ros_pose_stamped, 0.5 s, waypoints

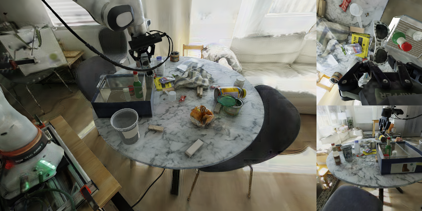R 621 10 215, 20 8 -98, -86 49 -14, 43. Camera 125 -572 576, 52 52 -68, 67 -74 -6
pose: {position: {x: 0.6210, y: 0.0095, z: 0.2147}, orientation: {x: -0.505, y: 0.856, z: -0.018, w: 0.106}}
gripper: {position: 0.0426}

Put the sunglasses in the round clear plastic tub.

pose: {position: {x: 0.4856, y: -0.1172, z: 0.2561}, orientation: {x: -0.421, y: 0.859, z: 0.075, w: 0.283}}
gripper: {position: 0.0025}
